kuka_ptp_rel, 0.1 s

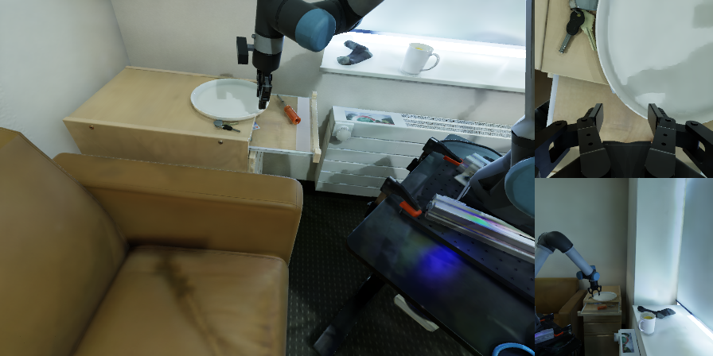R joints -180 -56 104 -145 -92 -54, 633 124 66, 12 -3 -99, 79 -60 12, 50. Camera 121 629 469, 47 -51 -72, -69 -72 6

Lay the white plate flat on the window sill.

PTP_REL {A1 0.48, A2 0.05, A3 -0.03, A4 -0.42, A5 -0.10, A6 -3.22}
GRIP(50.0)
